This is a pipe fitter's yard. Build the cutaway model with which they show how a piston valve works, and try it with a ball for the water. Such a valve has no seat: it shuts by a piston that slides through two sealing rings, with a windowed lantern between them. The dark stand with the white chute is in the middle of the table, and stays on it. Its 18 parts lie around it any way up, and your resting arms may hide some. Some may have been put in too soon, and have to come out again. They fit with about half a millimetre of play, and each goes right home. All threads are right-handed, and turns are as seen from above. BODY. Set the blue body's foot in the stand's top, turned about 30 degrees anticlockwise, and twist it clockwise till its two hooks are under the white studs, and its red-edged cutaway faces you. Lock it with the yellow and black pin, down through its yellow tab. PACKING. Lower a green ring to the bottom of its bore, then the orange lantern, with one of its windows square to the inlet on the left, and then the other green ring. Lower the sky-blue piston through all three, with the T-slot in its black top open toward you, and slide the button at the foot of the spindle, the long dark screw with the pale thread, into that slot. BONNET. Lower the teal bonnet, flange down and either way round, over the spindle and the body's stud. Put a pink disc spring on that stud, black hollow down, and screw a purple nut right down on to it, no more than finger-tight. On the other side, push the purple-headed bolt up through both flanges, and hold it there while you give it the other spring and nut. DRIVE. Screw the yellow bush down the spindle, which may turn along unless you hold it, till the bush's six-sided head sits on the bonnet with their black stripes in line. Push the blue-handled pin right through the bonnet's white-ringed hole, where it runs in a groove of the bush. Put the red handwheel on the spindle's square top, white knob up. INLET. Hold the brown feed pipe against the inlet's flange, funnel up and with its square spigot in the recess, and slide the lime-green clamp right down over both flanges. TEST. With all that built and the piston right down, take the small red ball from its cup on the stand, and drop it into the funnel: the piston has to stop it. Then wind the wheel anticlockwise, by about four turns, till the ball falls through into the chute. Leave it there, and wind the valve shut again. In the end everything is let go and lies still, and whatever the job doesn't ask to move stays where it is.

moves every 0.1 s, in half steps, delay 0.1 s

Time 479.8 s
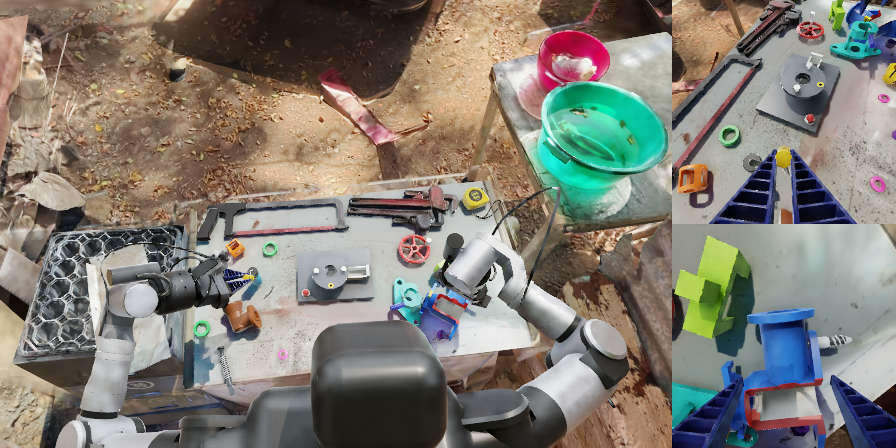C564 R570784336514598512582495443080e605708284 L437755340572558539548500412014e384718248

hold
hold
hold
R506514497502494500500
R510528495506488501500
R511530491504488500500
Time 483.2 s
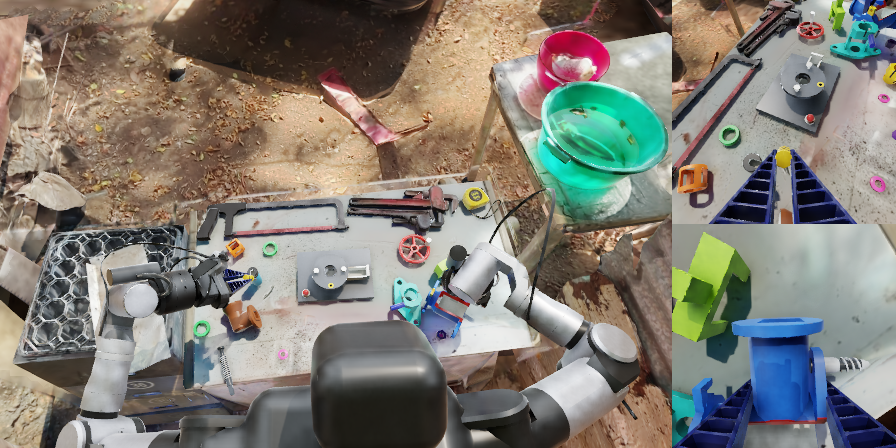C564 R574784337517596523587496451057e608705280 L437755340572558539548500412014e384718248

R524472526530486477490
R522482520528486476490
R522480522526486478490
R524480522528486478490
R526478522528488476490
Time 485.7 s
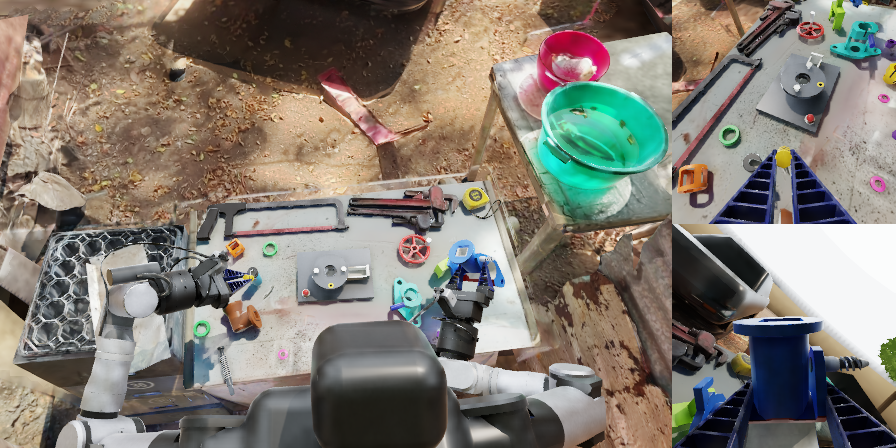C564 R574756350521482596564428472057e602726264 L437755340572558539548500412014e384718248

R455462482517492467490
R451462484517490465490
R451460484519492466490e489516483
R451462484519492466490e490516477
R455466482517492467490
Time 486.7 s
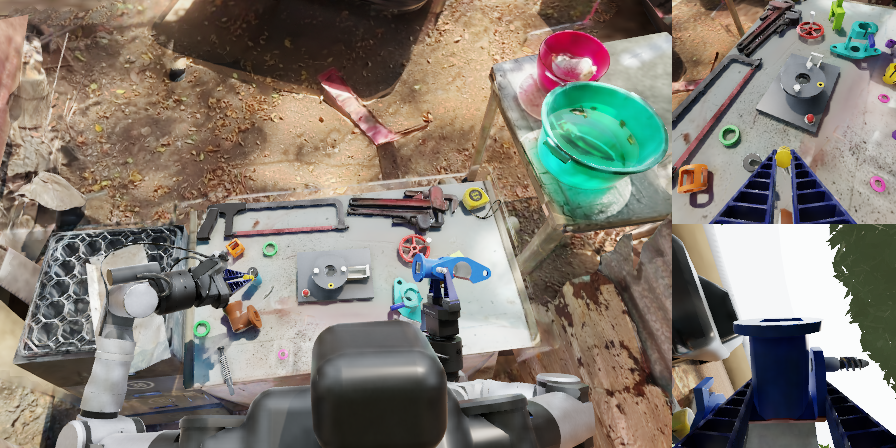C564 R547741341483456588517411458057e599730262 L437755340572558539548500412014e384718248

R438482493508488477490
R432494502499484484490
R427496504497484486490
R429500508495484492490
R431506512490486495490
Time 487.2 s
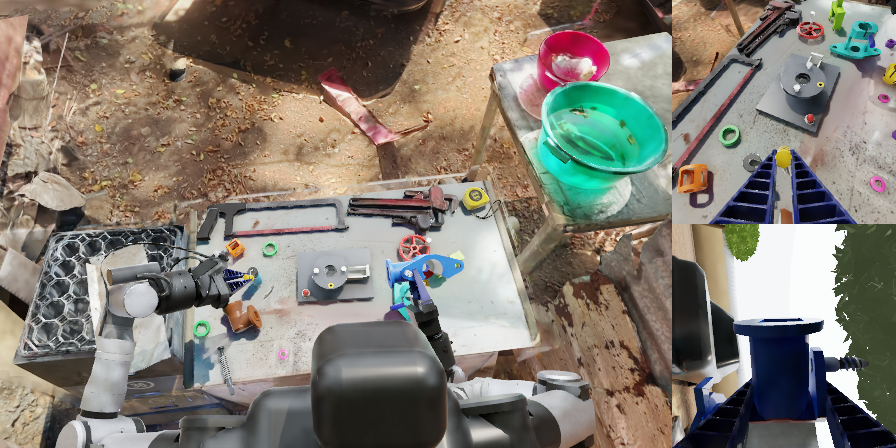C564 R529743340465462586506408462057e598730263 L437755340572558539548500412014e384718248

R431508512490486497490
R457500506496490500490
R457500508496490500490
R443506513492488497490
R429506512490486497490
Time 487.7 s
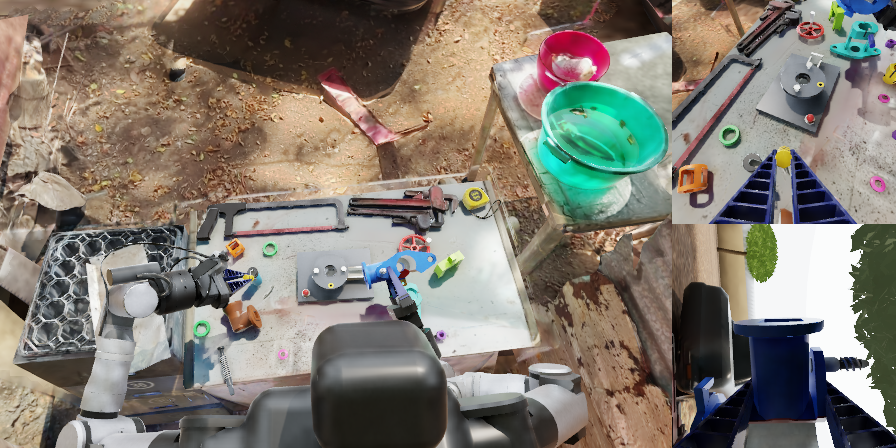C564 R515748343454473585506404472057e595732267 L437755340572558539548500412014e384718248

R457496508496492498490
R455496508496490500490
R441506513492488497490
R429506514490486497490
R457498510496490498490
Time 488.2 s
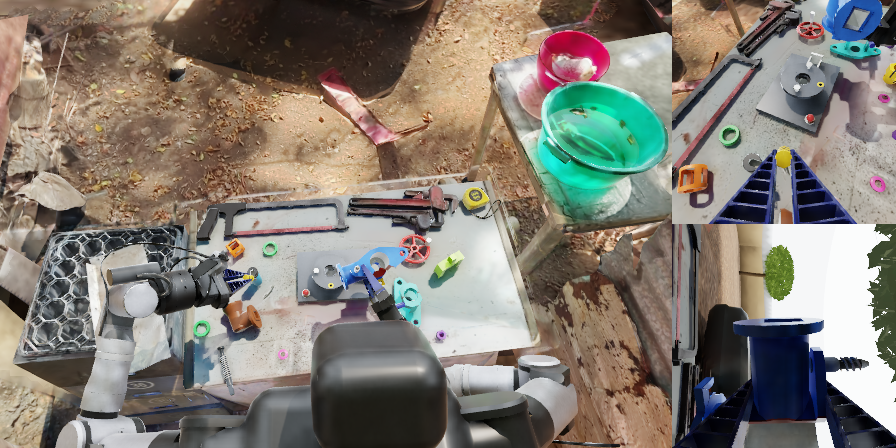C564 R500753345445483582505402483057e591733271 L437755340572558539548500412014e384718248

R457496510496490498490
R443504513492488497490
R431504514490486497490
R457496514496492500490
R461496513498492500490
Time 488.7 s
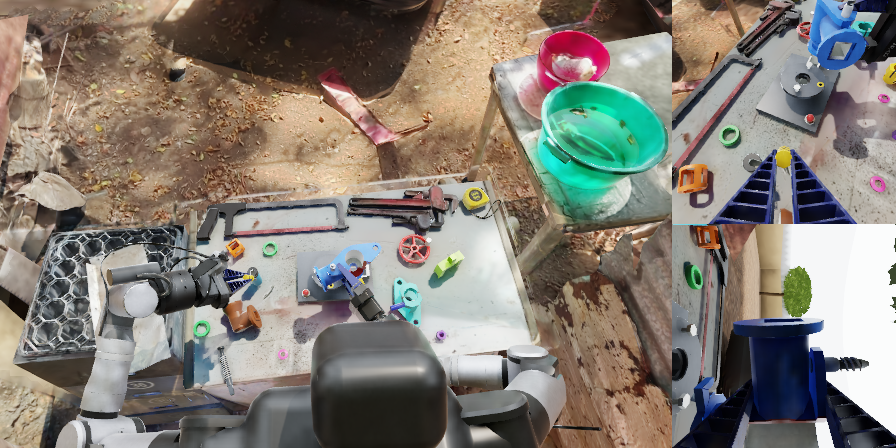C564 R487757347436492577503400492057e586734276 L437755340572558539548500412014e384718248

R455502514494492497490
R451498514494492497490
R461492513498492500490
R471492511500494500490
R479498510500496500490
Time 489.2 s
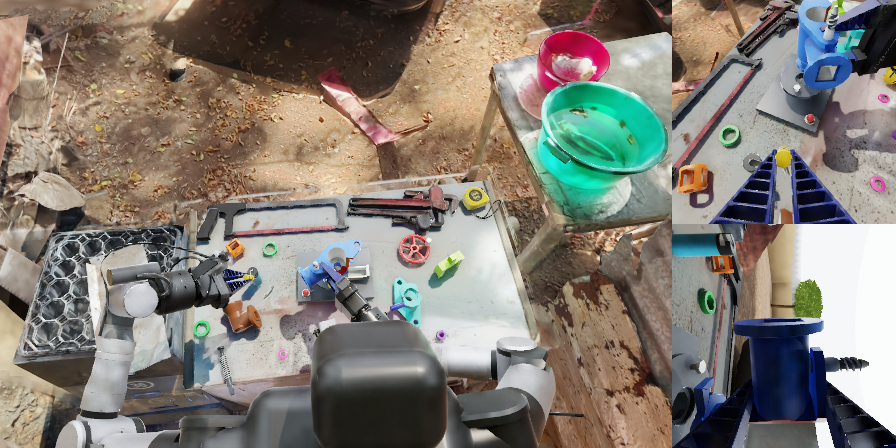C564 R477760348431499572500400499057e582734280 L437755340572558539548500412014e384718248

R485500509
R489500507500498500490
R492498505
R492496505
R492496505
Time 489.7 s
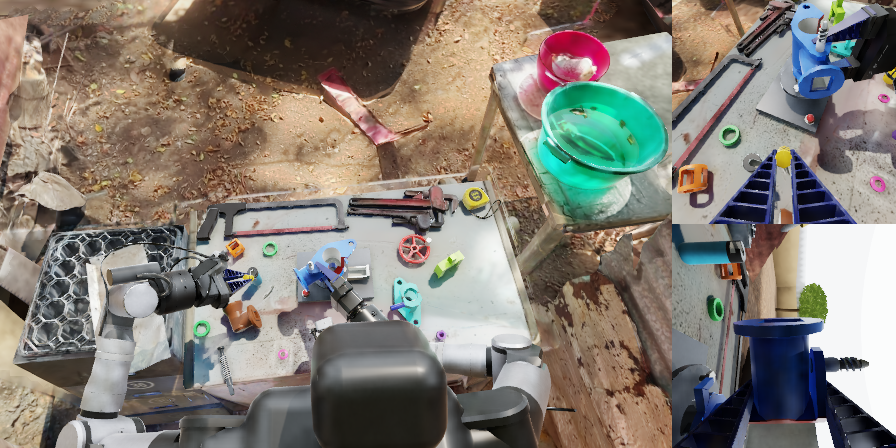C564 R475763349429501571499400501057e580735281 L437755340572558539548500412014e384718248

R492496505
R493494505502498502490
R495492506
R498494504
R500492504
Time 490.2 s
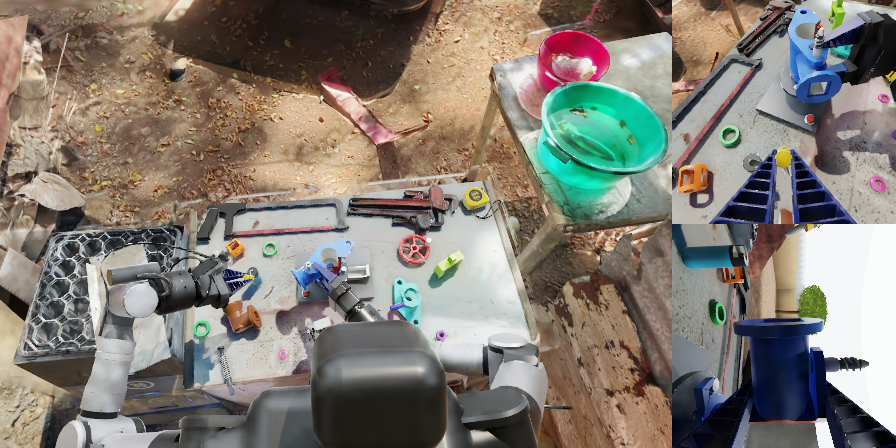C564 R473765349428501570500400502057e579735282 L437755340572558539548500412014e384718248

R500488504
R500488504
R500488504
R500488504
R500490504
R500494502
hold
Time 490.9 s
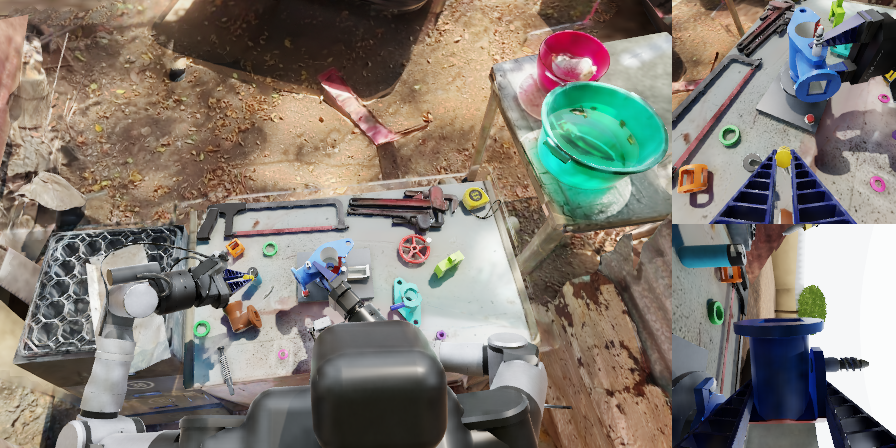C564 R473764350429500570500400501057e578735282 L437755340572558539548500412014e384718248

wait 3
R500500500
R500502498
R500506498
R500508498
R498512498
R498514496
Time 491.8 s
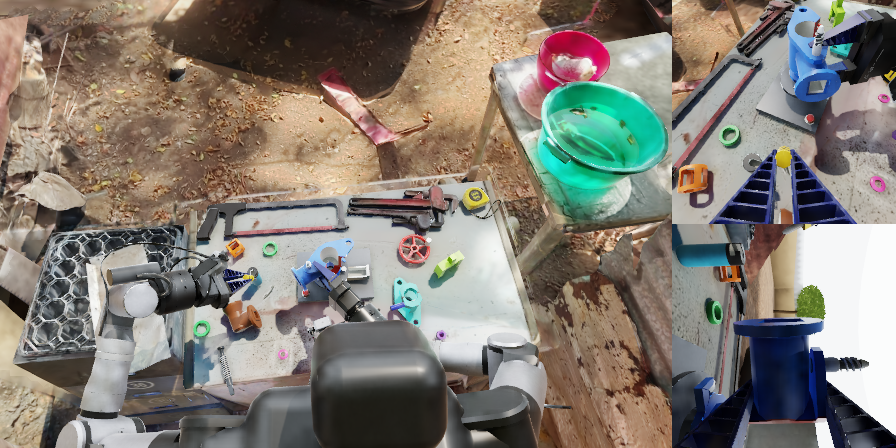C564 R473764350429500570500400500057e578735282 L437755340572558539548500412014e384718248

R500518496
R500514498
R500514500
R500514500
R500514502
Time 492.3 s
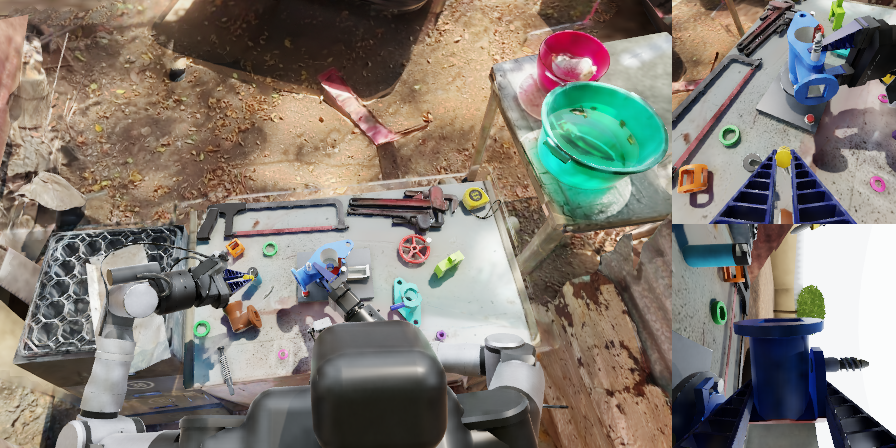C564 R473766350429500570501400500057e577736282 L437755340572558539548500412014e384718248

R500510502
R500508502
R500500500500500500490
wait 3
R500504502500506500490
R500506504500512500490
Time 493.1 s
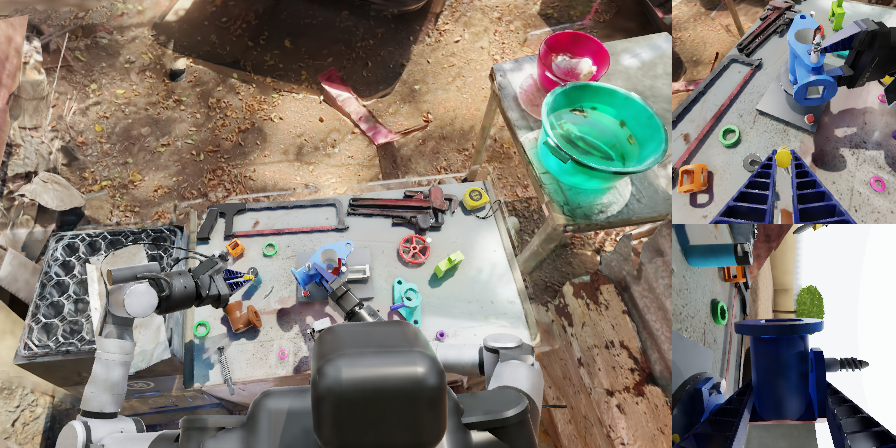C564 R473766350430499571501400499057e575737281 L437755340572558539548500412014e384718248

R499506508500518500490
R499506510498522500490
R499506512498526500490
R499504512498526500490
R499504512498526502490
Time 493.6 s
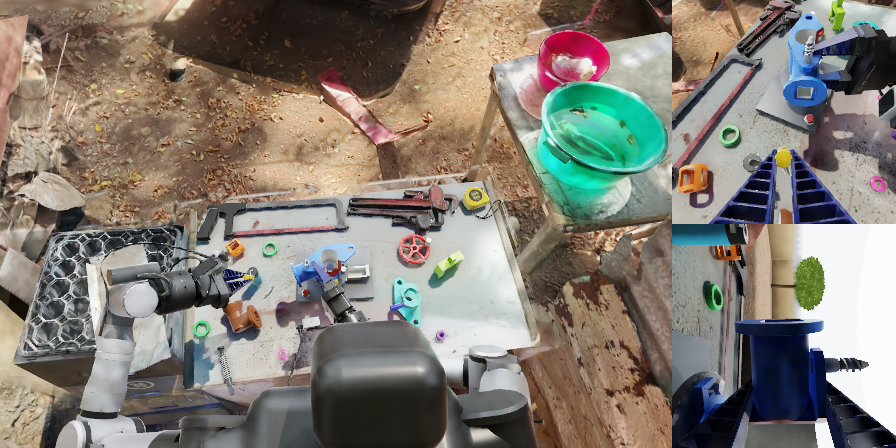C564 R472767352445499583500400499057e566742276 L437755340572558539548500412014e384718248

R501504510500526502490
R501504510500524500490
R501504512498524500490
R501504512498526500490
R503504510500526500490
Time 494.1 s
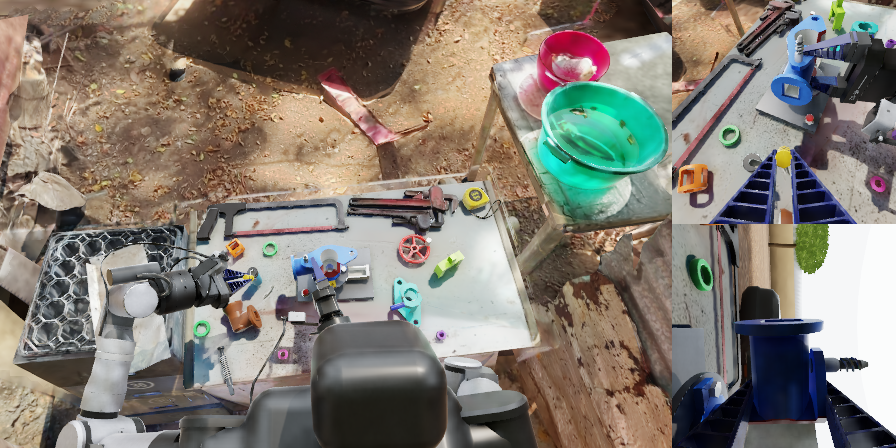C564 R472767355465499594501400499057e553746272 L437755340572558539548500412014e384718248

R501504508500520498490e453496504
R501504506500514498490e465494511
R500502504500506498490
hold
hold
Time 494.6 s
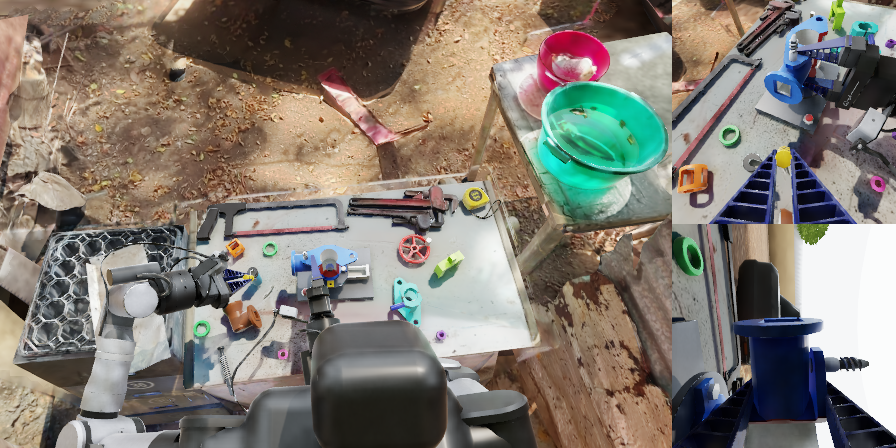C564 R472767356476499597501400499057e545745271 L437755340572558539548500412014e384718248

hold
R502502500500500500520
R502502500500500500520
R500506500500500500514
R500510498
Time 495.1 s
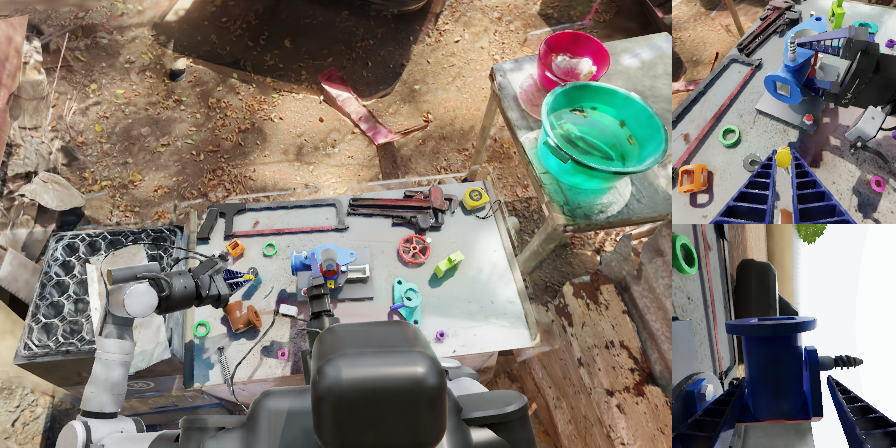C564 R473766357476498597501400498075e545745272 L437755340572558539548500412014e384718248

R498506496
R498504496
R498504498
R500504498
hold
hold
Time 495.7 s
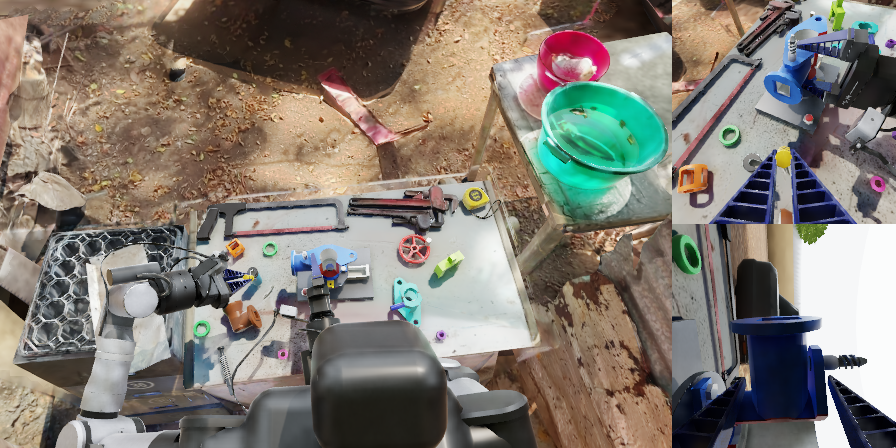C564 R473767356476498597501400499075e545746271 L437755340572558539548500412014e384718248

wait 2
R506502474
R513502449
R526500438496498504500
R534498439491496507500
R528496456493496507500 Le512518501
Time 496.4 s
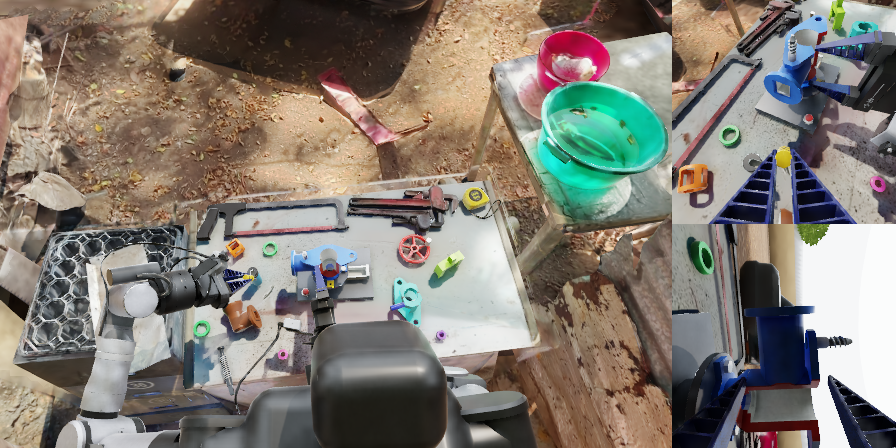C564 R477767345474501597503400501075e553747267 L437755340572558539548500412014e384718248

R535494487486492517500e563494512 Le512520501
R551492513478490524500e590482524
R556482521477488528500
R555480519477486530500
R557484519477486528500
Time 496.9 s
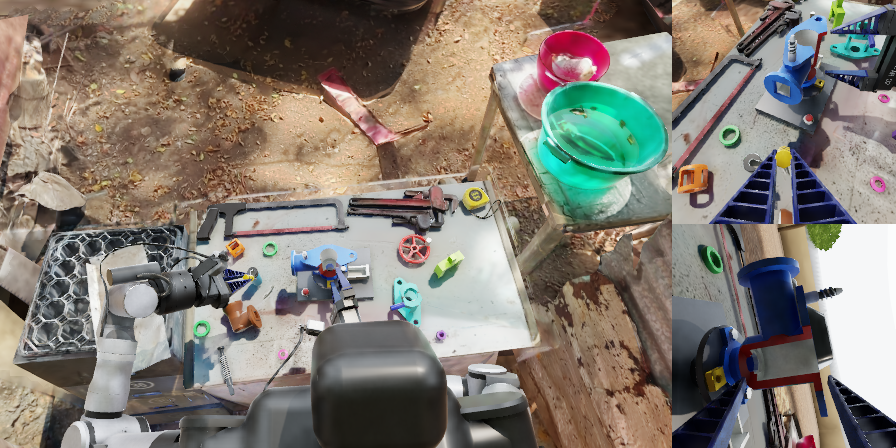C564 R490767346464512592522405521075e573742269 L437755340572558539548500412014e385720248

R557484519477488528500
R553482517472492524500 Le512516501
R549480512468496519500 Le512518501
R538474507469500513500 L504476502498494502490
R532478503465504507500 L506456503495486506490
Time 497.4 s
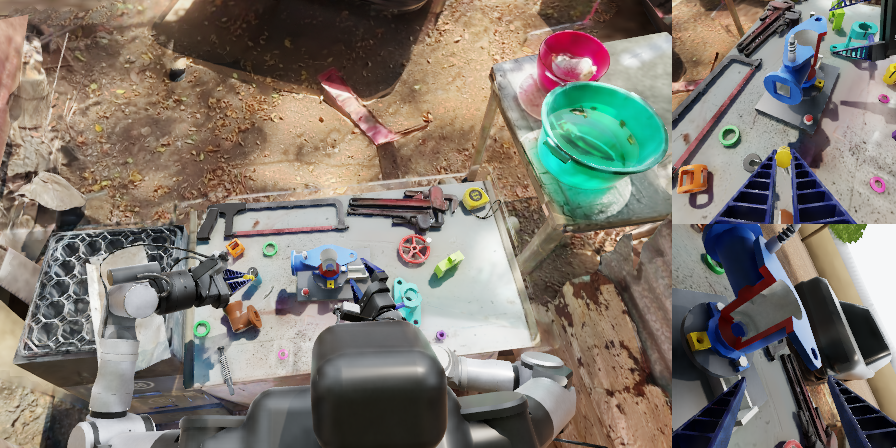C564 R503766349455531584537421548075e593731273 L437754340571559539550498413014e386721249

R524476500470506503500 L536462505495484508490
R520474502476504502500 L560482503493482509490
R516482501478504500500 L568488502493484507490
R516482503480504500500 L570490504493486507490
R516482501478504502500 L572496506493486509490
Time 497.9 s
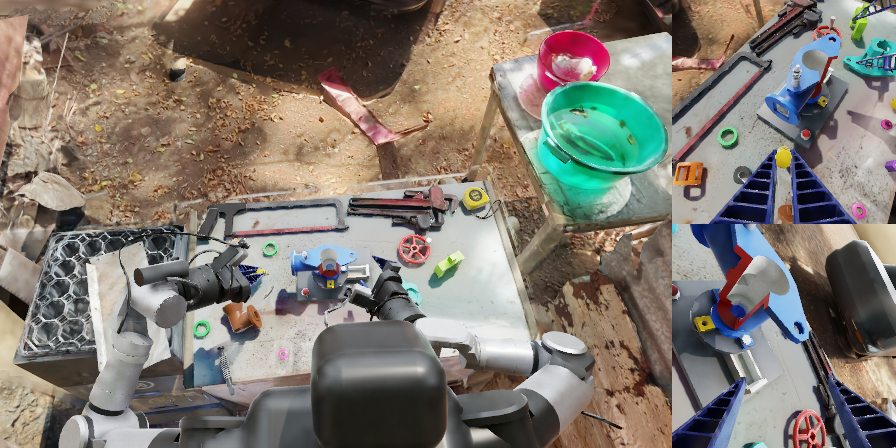C564 R509763347458552575541437566075e598721280 L449749342559566546565496424014e385718253

R520482502478504500500 L576496505495486510490
R510484505490502499500 L546496500498494504490
R510486505490502501500 L548496502498494504490
R514490499480504500500 L557500509493484507490
R520482504478506500500 L578494505493484507490
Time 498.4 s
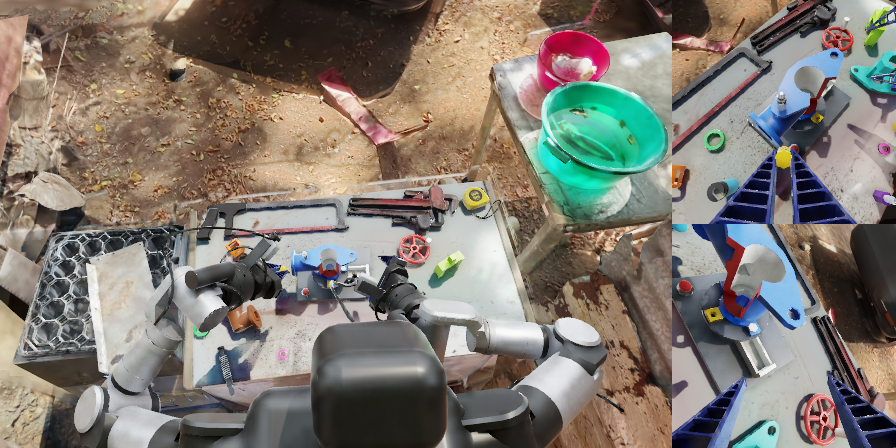C564 R513762346461565565543450575075e600714285 L464749343549572549574495433014e390720265

R510484505488502501500 L548494504498492504490
R513488507488502499500 L548498504497492506490
R516492499478504500500e503478510 L557504509493482507490
R522484506478506500500e503474512 L576502509493484507490
R524484506476506500500 L559524509491480509490
